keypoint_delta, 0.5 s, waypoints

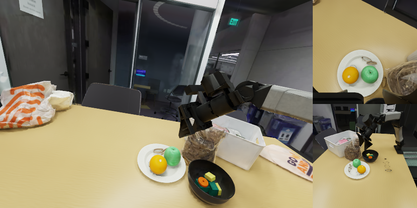R 164 244 418, -43 72 54, 78 0 62, 74. Camera 451, 6 33 94, 99 -17 0

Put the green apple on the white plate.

R510496490508506497501507491
